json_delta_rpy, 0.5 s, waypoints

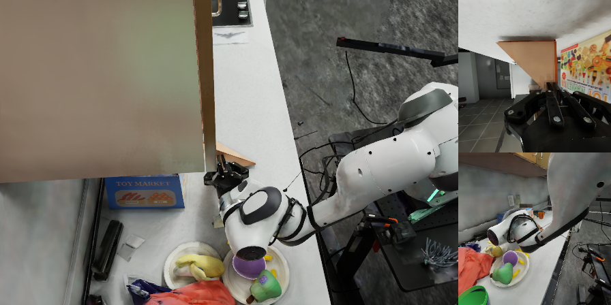R 650 -101 110, 1 -98 -20, 100 0 1, 8. Camera 793 631 1064, -14 -61 -78, -98 21 1

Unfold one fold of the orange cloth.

{"arm": {"position": {"x": 0.1, "y": 0.2, "z": -0.7}, "rotation": {"roll": 0.4, "pitch": 0.6, "yaw": 0.1}, "grip": 0.00}}
